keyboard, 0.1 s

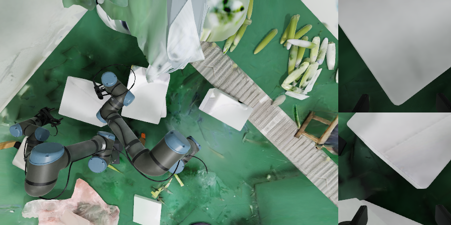R -382 1189 2, -26 93 -25, -41 13 90, 87. L -822 1290 -139, 23 95 22, 60 4 -80, 87. Camera 1565, 0 99 -10, 100 0 0

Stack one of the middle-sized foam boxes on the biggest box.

R> d18 r15 s13 i1 e4 l1
